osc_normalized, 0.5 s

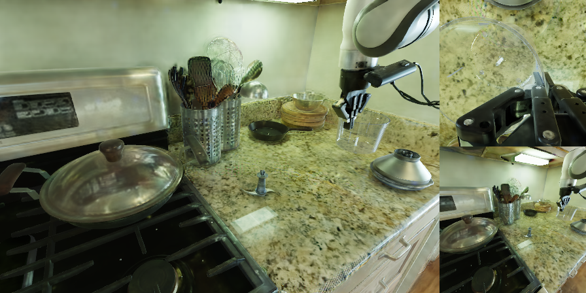R 564 -128 125, -2 -17 -99, 2 99 -17, 5. Camera 197 504 366, 79 -42 -45, -47 -88 0

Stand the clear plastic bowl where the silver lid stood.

[-0.009, -0.209, -0.070, 0.002, -0.001, 0.000, 1.00]
